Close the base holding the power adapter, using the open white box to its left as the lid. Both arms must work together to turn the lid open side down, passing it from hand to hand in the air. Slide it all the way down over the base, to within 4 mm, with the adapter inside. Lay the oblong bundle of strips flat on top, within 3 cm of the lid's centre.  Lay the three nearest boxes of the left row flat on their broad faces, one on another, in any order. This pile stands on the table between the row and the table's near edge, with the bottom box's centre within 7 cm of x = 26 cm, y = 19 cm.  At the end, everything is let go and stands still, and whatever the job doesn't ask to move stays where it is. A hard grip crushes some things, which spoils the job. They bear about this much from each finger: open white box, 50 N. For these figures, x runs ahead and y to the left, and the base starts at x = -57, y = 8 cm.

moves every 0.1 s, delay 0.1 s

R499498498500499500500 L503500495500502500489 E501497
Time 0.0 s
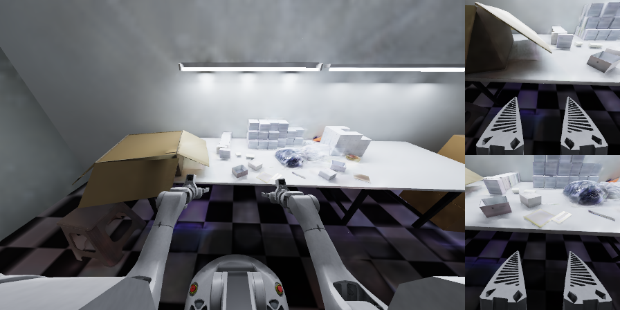C530 R565665410502567574600497499120e553602264 L444659414498563577600501502119e436602265 E500530

R499496495501497500500 L507500490500505500489
R499496492501496501500 L510501486499506500494
R498497491501497501500 L510502485498506500500
R498496492501497500500 L510501485499506500500
R498496493501497500500 L510501485499506500500
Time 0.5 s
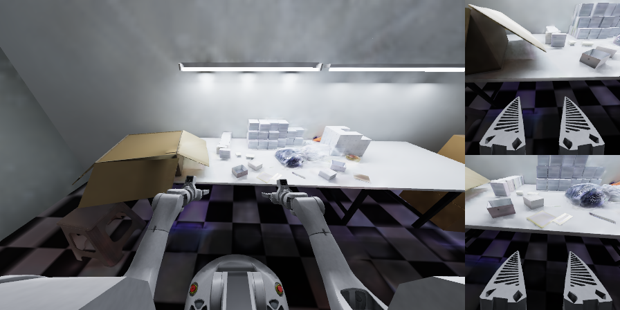C530 R564662407499565576600498504119e556603261 L447658409504564577600502493107e433602262 E500530

R498496493501496501500 L511502485499506500500
R497498495 L507502490499504500500
R500497495501498500500 L507502490499504500500
R500495494501498501500 L510501488499505500500
R499495493501497501500 L511501485499506500500
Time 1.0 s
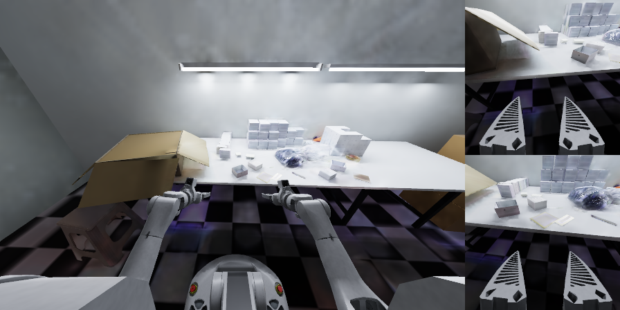C530 R563660404494564577600499509119e559604257 L450658404510564576599502485107e428601258 E500530

R500495493501497500500 L511501485499506500500
R500496493501497500500 L511501485499506500500
R500495493502497501500 L511501485499507500500
R500495493502497501500 L510502485499507500500
R501498495 L506502490499504500500
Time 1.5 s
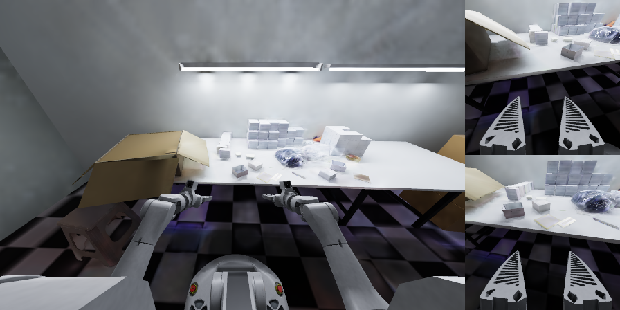C530 R562658401489562578599499514119e562605253 L455658397517565574597503475107e424600254 E500530

R501497495500498500500 L508501490499504499500
R500495495501497501500 L511500488499505499500
R500495493501497501500 L511501485499506500500
R500495492501497501500 L511501485499506500500
R500494493501497501500 L511501485499506500500
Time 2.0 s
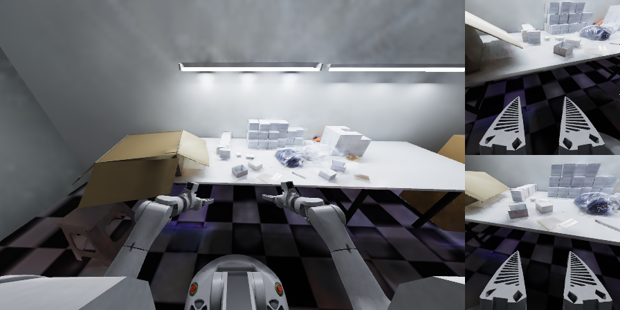C530 R562655399485561578598500519119e565605250 L458657392523566572595502468107e420599251 E500530

R500495493502497500500 L511500485499506500500
R500495493502497500500 L511500485499507500500
R500497495 L508501490499504500500
R501496496501498501500 L507501490499504500500
R499495495501497501500 L510500488499505499500
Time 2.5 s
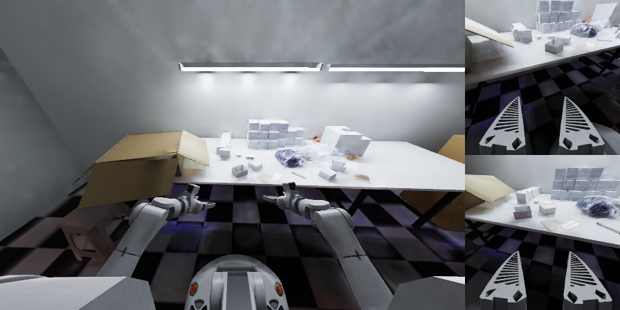C530 R561653396481559579597500523119e568605247 L462657387528567569592503460107e416597249 E500530

R501494494501497500500 L511500485499506500500
R500494494501497500500 L511500486500506500500
R500494494501497501500 L511500485500507500500
R499494494501497501500 L511500485499507500500
R500494494501497500500 L511499485499506500500
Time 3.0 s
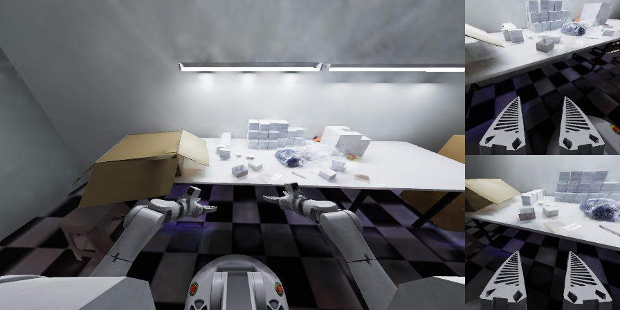C530 R561650393476558578596500529119e572604244 L466657380535568565587503450107e412595246 E500530

R500496496 L508500490499504499500
R501496497501499501500 L508501490499504499500
R500494496501498501500 L509500488500505500500
R500494495501497500500 L510499486500506500500
R500493496501497500500 L512499485499507500500
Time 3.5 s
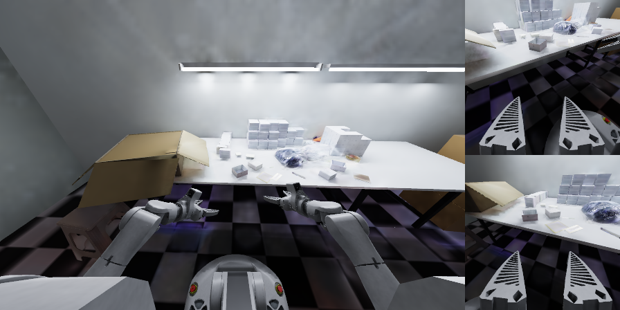C530 R560648391474556578595500532119e574604242 L469656376539568562583503445107e409593245 E500530

R500493496501498501500 L512499485499507500500
R500493496502498501500 L512499485499506500500
R499494495501498501500 L511500485499506500500
R499494495501497500500 L511498485499507499500
R500493496 L511496486499507499500
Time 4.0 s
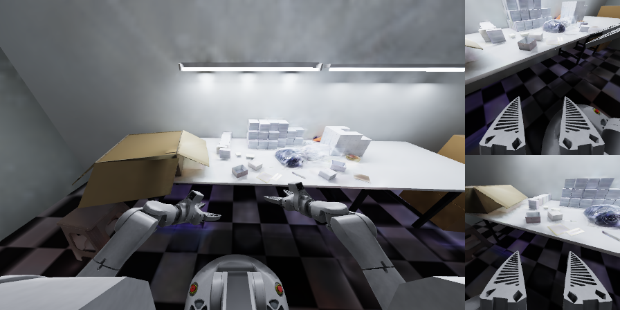C530 R560645389470555578593500536119e576604240 L474656369545569556577502436107e405590244 E500530

R501492496501498500500 L510495487499507500500
R500491496501498501500 L509495487500506500500
R500492495501497501500 L510495486500507500500
R499493496 L510496486499506500500
R500487496501497500500 L511486484499510500500
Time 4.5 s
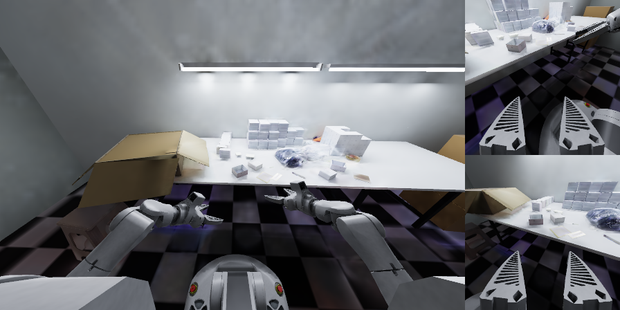C530 R560641388467553578592500539119e579603239 L477653364550570551570502428107e400586245 E500530

R499479495502496501500 L515477478498514500500
R500476495502495501500 L511468482499515501500
R499478495501495501500 L508465486499514501500
R501487497 L503478494500508501500
R501495499 L500491500
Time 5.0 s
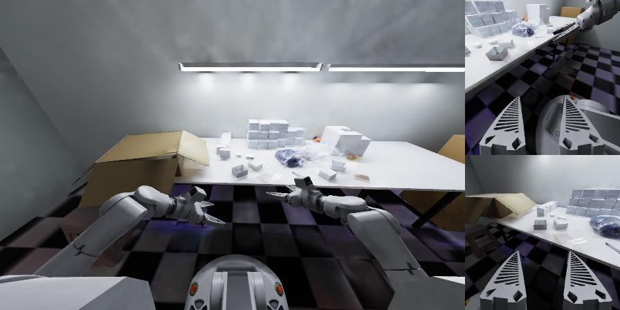C530 R559632386461551577589500546119e583602239 L483641355560571537553501415107e394580250 E500530

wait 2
B505500501
B510499500
B515499500
B519499499
B521498499
B522498499
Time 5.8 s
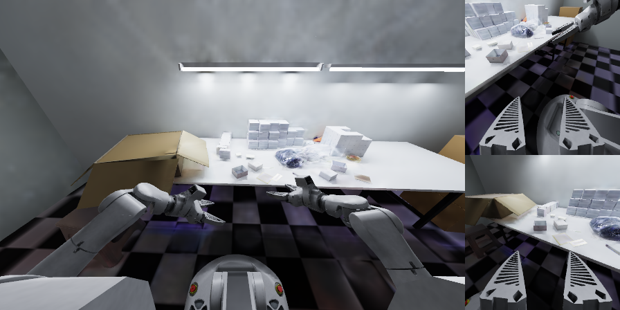C531 R558635380461551577589500546119e582606233 L482645350560571537552501415107e392583245 E500530

B523497499
B523497499
B523497499
B523497498
B523497498
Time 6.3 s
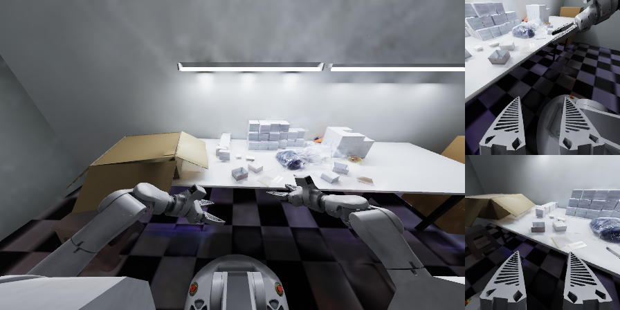C531 R561633384460551577589500546119e585603237 L485642354560571537552501415107e395580249 E500530

B523496499
B523496499
B523496499
B522496499
B522497498
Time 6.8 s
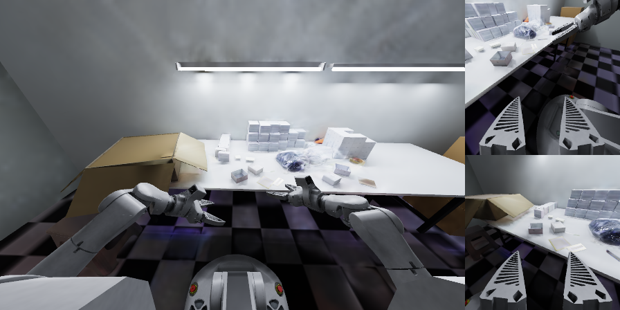C530 R559634386461551577589500546119e583604239 L482643356560571537552501415107e393581251 E500530

B522497499
B522497499
B523497499
B523496498
B523496498
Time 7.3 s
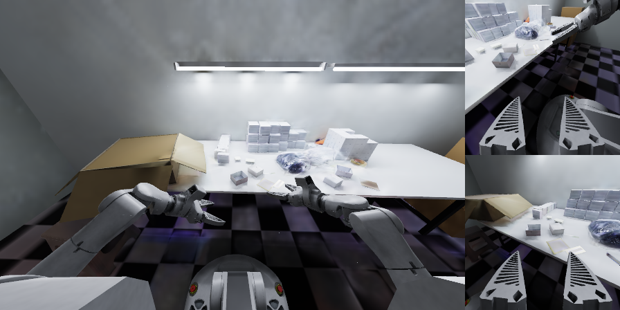C531 R561636387460551576589500546119e586606240 L485645356560571538553501415107e396583250 E500530

B523496499
B523496499
B523497499
B523497499
B523497498
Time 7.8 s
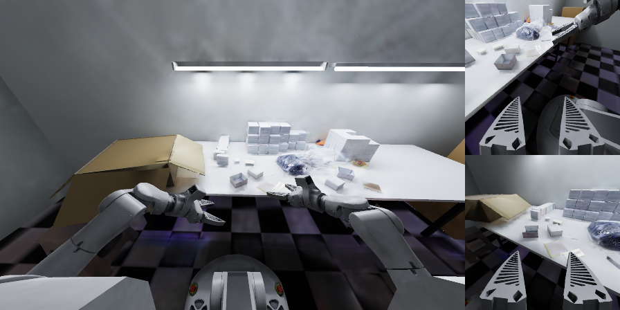C530 R565634385461551577589500545119e588604238 L488643356560571537552501414107e397582251 E500530

B522496498
B522496499
B522496499
B523496499
B523497499
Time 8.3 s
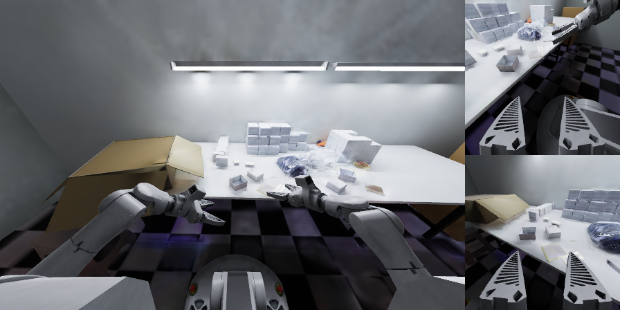C530 R560635385461551577589500545119e583605238 L483644355560571537552501415107e393582251 E500530

B523497498
B523497498
B523497499
B523496499
B523496499
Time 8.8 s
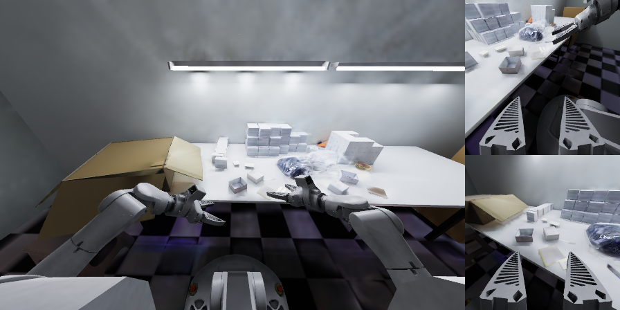C530 R560631385460551576589500546119e585602238 L484641354560571537553501415107e395579249 E500530

B523496499
B523496498
B523497498
B522497499
B522497499
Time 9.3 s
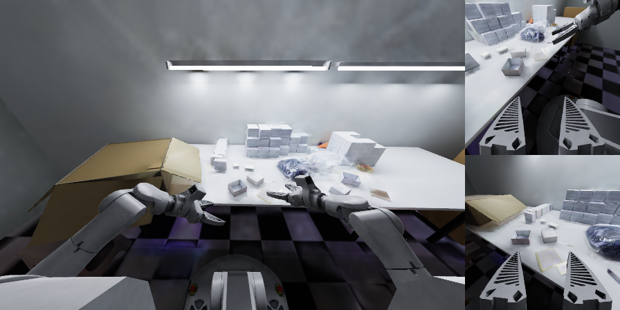C529 R561630385461551577589500545119e583600239 L484639356560571537551501414107e393578252 E500530

B522497499
B523496498
B523496498
B523496499
B523496499
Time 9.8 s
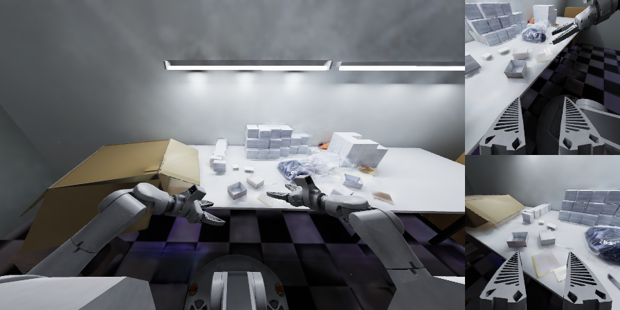C530 R555633383461551577589500546119e580604236 L479643352560571537552501415107e389581247 E500530

B523497499
B523497499
B523497499
B523497499
B522496498
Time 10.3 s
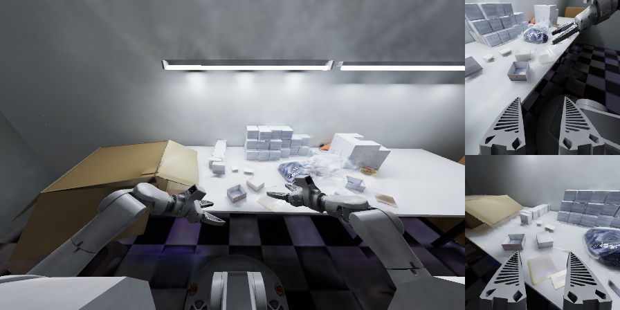C530 R563629383460551576589500546119e589600237 L487639352560571538553501415107e398577247 E500530

B522496498
B522496498
B523496499
B523497499
B523497499
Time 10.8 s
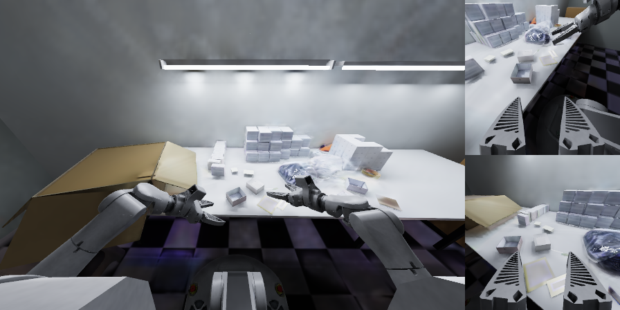C530 R561636388461551577589500546119e585607241 L484646357560571537552501415107e395584253 E500530

B523497499
B523497499
B523496499
B523496499
B523496498
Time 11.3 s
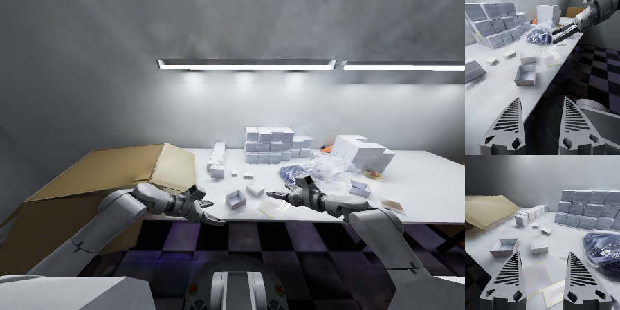C531 R562634385462551577590500544119e583605238 L485644356561571536551501414107e393582253 E500530

B523497498
B522497499
B522497499
B522497499
B523496498
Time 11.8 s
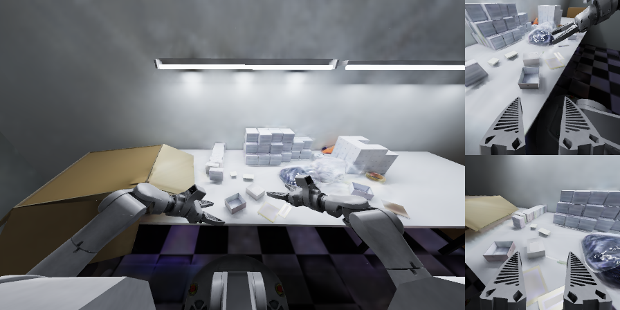C530 R557631386459551576588500547119e584602240 L482641354559571538554501416107e394579247 E500530

B523496498
B523496499
B523496499
B523497499
B523497499
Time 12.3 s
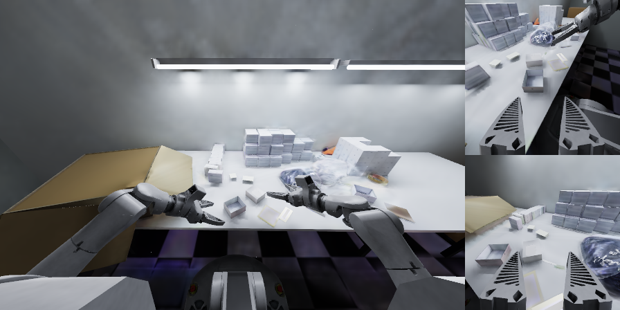C530 R561631386461551577589500545119e585601239 L485640356560571537552501415107e395578251 E500530

B523497499
B523497498
B523496498
B523496498
B523496499
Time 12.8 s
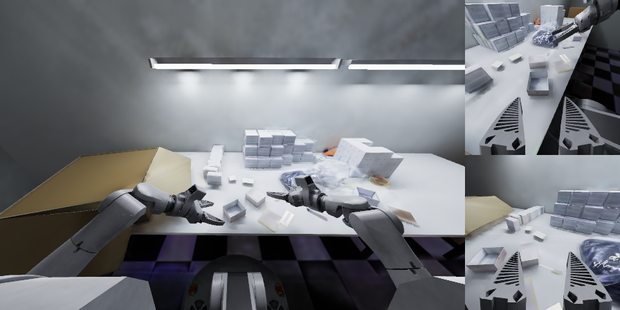C531 R561633385460551577589500546119e585604239 L484643355560571537553501415107e395581250 E500530

B518497499
B512498500
B508498500
hold
hold
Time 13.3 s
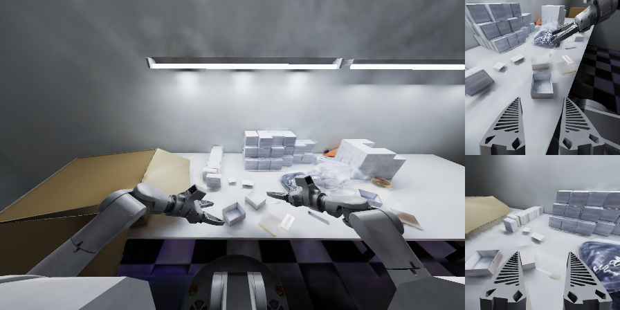C530 R561630383460551577589500546119e586600237 L485640353560571537552501415107e396578249 E500530

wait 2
L505507503
L511514507
L512518511
L511517513500500500500
L512516512
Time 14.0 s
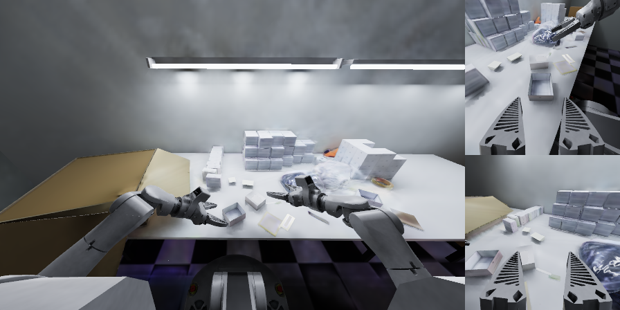C530 R561630383460551577589500546119e586600237 L490646355561571536552499414107e398580252 E500530

L511514513
L506508509
L505507508
L506509507
L506509507
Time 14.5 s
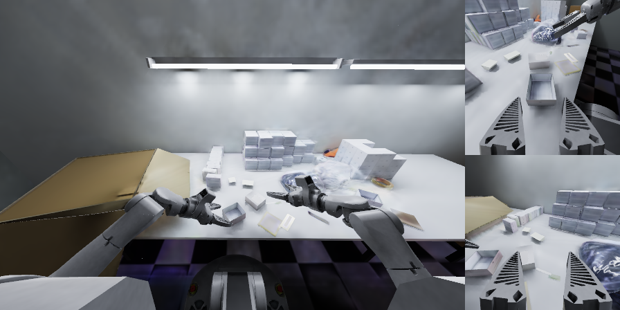C530 R561630383460551577589500546119e586600237 L494651358561571536552499414107e401583256 E500530

L504507506
L503505505
L503505504
L502505504
L502505504
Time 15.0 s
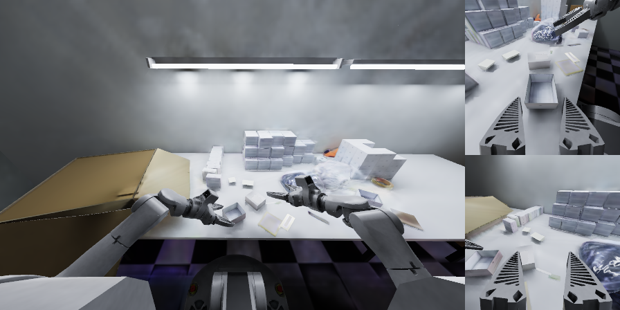C530 R561630383460551577589500546119e586600237 L496653359561571536552499414107e403584257 E500530

L503505505
L503506504
L501504504501499501495
L500502502501499501495
L500502501500500500492
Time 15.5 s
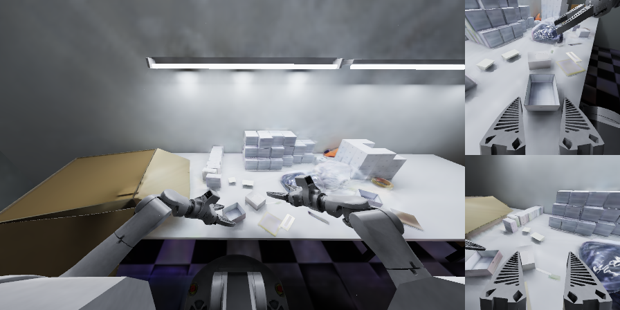C530 R561630383460551577589500546119e586600237 L497654361560571537552500415102e404585258 E500530

L500502500500500500492
L500502500500500500492
L500501500500500500492
L500501500500500500492
L500501500500500500492
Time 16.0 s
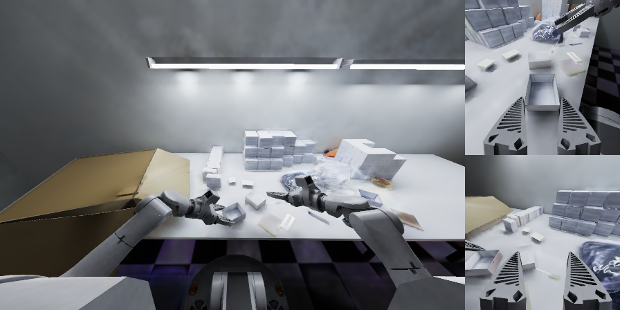C530 R561630383460551577589500546119e586600237 L497654361560571537552499415091e404585258 E500530

L500501500500500500495
L499501500500500500506
hold
hold
hold
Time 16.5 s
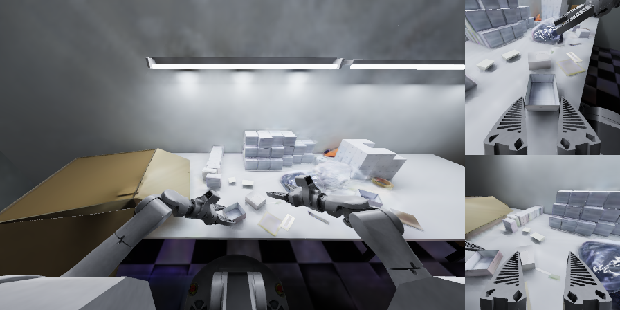C530 R561630383460551577589500546119e586600238 L498654361560571537552499415091e404585258 E500530

hold
R496494496495499505500 L499493500
R492488492490498510500 L499486500
R494487495492498509500 L501481500502501500500
R496491499495499505500 L502481500504503500500
R497495499496499504500 L502483499504503499500
R498495498496499504500 L502483499505503499500
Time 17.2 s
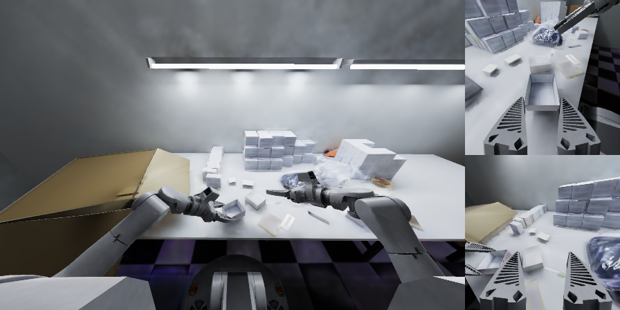C530 R558626381452554569587517547119e588600245 L497648361560570538551503414091e402583257 E500530

R499496498496499504500 L504483498505504499500
R498496498496499504500 L504483498504504498500
R498496498496500504500 L503482499504503498500
R499497499498500503500 L503487498503502499500
R495492496494499507500 L504482498508506498500
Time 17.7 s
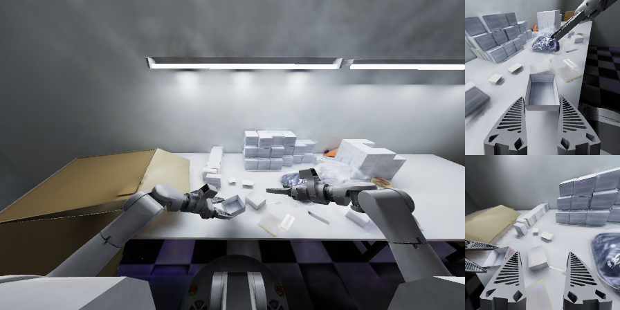C530 R558624379448555565585525547119e590599251 L497641361563566541547509412091e399581254 E500530

R491488493489498511500 L504474500513509497500
R492484493487497513500e516489532 L504472499516511497500
R492482493488497513500e529482526 L503474498516511498500
R496484494488498512500 L502477499516510498500
R499487494487498511500 L502479500515510498500
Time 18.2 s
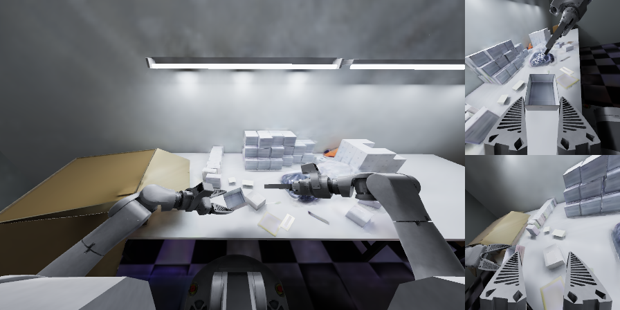C530 R551616374432553550573553543119e598593261 L498627363573552545533531411091e396578249 E500530

R498488494486498511500e537472516 L502481501516510498500
R499489494487498511500 L501482502516510498500
R499488495488498511500 L501482503516510498500
R495486493487497512500e522475514 L501481504517510498500
R496486493487498512500e521474514 L502480504517510498500
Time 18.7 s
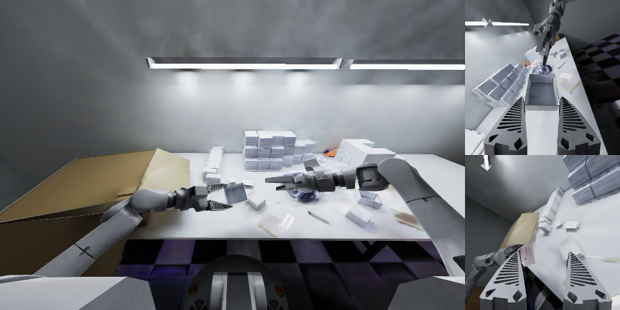C530 R546609369417545533555577532119e611582269 L499618363582537544520554418091e395577249 E500530

R499485497487499511500 L503480504517510497500
R497486496487498511500 L502478505517510497500
R495484495488498512500 L502478505517510497500
R496482495488498512500 L502478505517510497500
R495483494488498512500e511477514 L502477506517509497500
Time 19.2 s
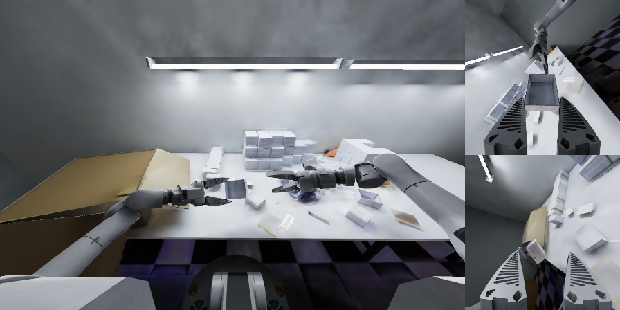C530 R542602364407532520535593514119e617572276 L499610364590521537509574434091e397578257 E500530

R496480496488498512500 L502476506518509497500
R497479499489499512500 L503476505518510497500
R495477499489498513500 L503476505517510497500
R494478497489498513500 L502475507517510497500
R495480502493499509500 L502479506514508498500
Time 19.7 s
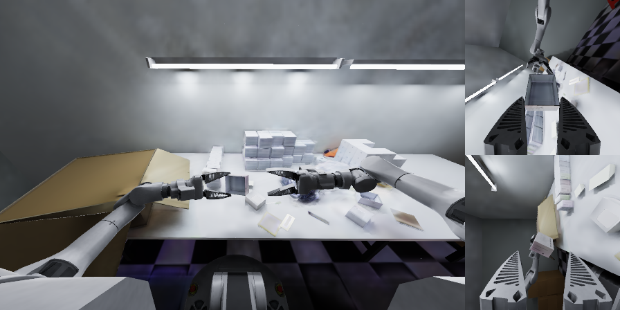C530 R538595359401514510513599492119e620565282 L500602365596509525503590456091e402578271 E500530

R495485504496499505500 L502482506511505498500
R494491502497499504500 L502486504509504498500
R493492501497500504500 L502488502507504498500
R493495499497500504500 L502489502506504499500
R496500498 L501492502504502499500
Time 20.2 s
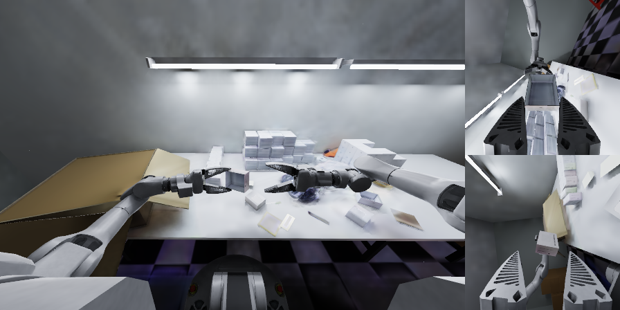C530 R535591360401507508505599486119e620561285 L501597366598504519502595468091e404574282 E500530

R496500499e502492503 L497492504504502499500e482462520
R495501499e504491503 L497493503504502500500e485462521
R496496504501500500500 L493489506505501500500e489467518
R496497503 L493488509505501500500
R495501500499500501500 L497490506505501500500
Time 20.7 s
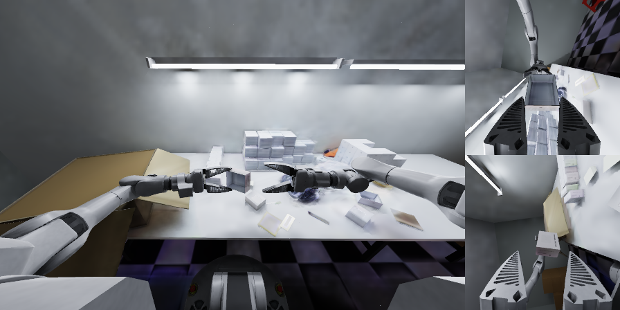C530 R533590360400506508504599485119e621559286 L501596366599502515502596473091e400562289 E500530

R494502499 L498489505504501499500
R494503499e502492503 L500492502503502499500
R494503499499499500500e503490504 L500493502504502499500
R496494504 L499490504504501499500
R495494504500500501500 L500492502503501499500
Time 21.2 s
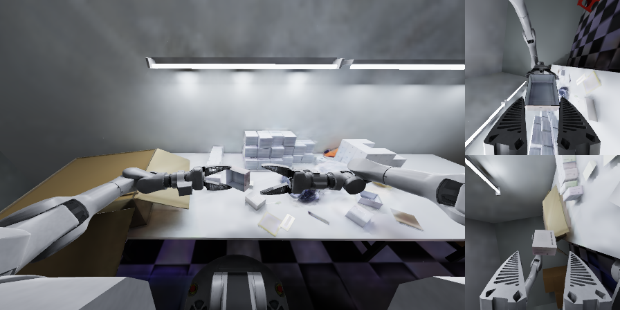C530 R531590360400504507503599484119e621557286 L501593367599501513502598479091e400556294 E500530

R495501501 L500494501503502500500
R495503500 L500494502503502499500e501488509
R497503499 L499492503
R498502499e502495500 L499493504
R499502500e502495501 L500497503
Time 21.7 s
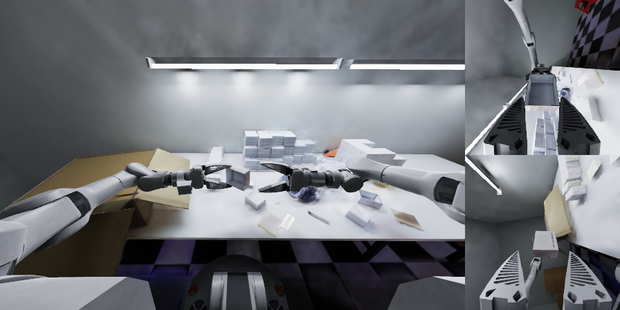C530 R529590359400504507503598482119e621557287 L500593367599500511502598482091e400553297 E500530

R500498503 L501497502
L501497501
R500502500
hold
hold
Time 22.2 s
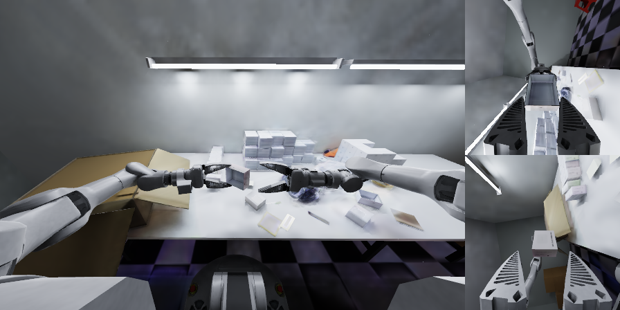C530 R529590360400504507503599483119e621556287 L501592367599500511502598482091e400553297 E500530

hold
hold
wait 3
R494501501500500500495
R489501502501500500495
R487501501501500500492
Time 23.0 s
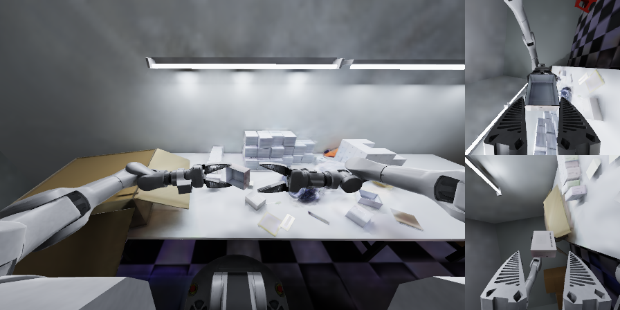C530 R527590360400504507503599483114e621556287 L501592367599499511503598482091e400553297 E500530

R488502501500500500495
R489503500
R489502500e501495502
R492501500e502493502
R493495503
